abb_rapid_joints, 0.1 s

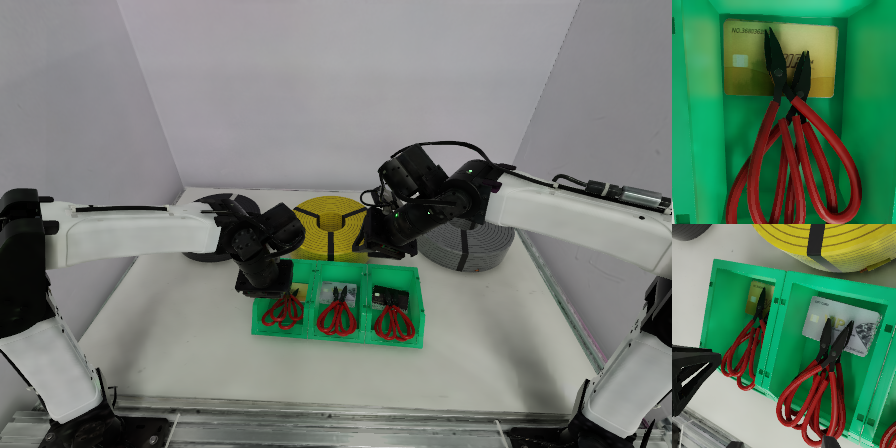R joints 51 97 90 -46 -6 49, 270 -42 224, 29 53 -80, 15 -85 -51, 32. L joints -50 98 73 -51 -7 -47, 250 138 106, 25 -10 -96, -6 -99 9, 15. Camera -170 7 662, 76 1 -65, 2 -100 1
T_ROB_R: MoveAbsJ [51.1,97.3,89.8,-46.0,-6.4,48.8], vmax, fine, tool0;
T_ROB_R: g_MoveTo 31.6;
T_ROB_L: MoveAbsJ [-49.8,98.1,72.8,-50.9,-7.0,-46.5], vmax, fine, tool0;
T_ROB_L: g_MoveTo 15.5;

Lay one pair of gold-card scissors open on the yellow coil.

T_ROB_R: MoveAbsJ [51.3,97.5,89.7,-46.0,-6.5,48.6], vmax, fine, tool0;
T_ROB_R: g_MoveTo 30.7;
T_ROB_L: MoveAbsJ [-49.6,99.6,72.9,-50.0,-9.3,-47.3], vmax, fine, tool0;
T_ROB_L: g_MoveTo 16.0;
